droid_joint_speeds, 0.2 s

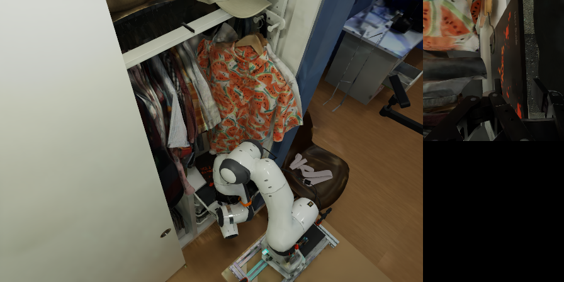R joints 3 46 16 -150 -138 79 91, 475 0 -8, 89 -44 -13, -12 6 -99, 41. Camera -71 483 1409, 45 -37 -81, -64 -77 0

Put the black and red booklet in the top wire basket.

[0.00, 0.00, 0.00, 0.00, 0.00, 0.00, 0.00, 0.55]
